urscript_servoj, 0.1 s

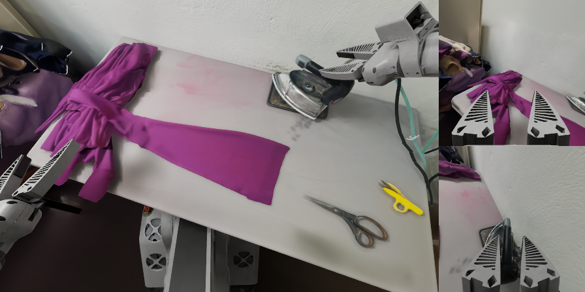R joints -66 -69 4 -104 22 -40 46, 484 -404 177, 67 27 -69, 64 -69 35, 59. L joints 141 -18 -10 -168 -17 30 -11, 215 267 196, 94 1 -35, 12 -95 29, 119. Base. Camera 75 -72 552, 39 -2 -92, -2 -100 2
servoj([-1.1456, -1.2071, 0.0702, -1.8077, 0.3815, -0.6898, 0.7966]) # right
rq_move(130) # right
servoj([2.4684, -0.3065, -0.1782, -2.9329, -0.2950, 0.5248, -0.1971]) # left
rq_move(3) # left
set_base([0.000, 0.000, 0.0000])

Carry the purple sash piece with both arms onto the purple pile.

servoj([-1.1564, -1.1983, 0.0884, -1.8154, 0.3686, -0.6993, 0.8118]) # right
rq_move(126) # right
set_base([0.000, 0.000, 0.0001])
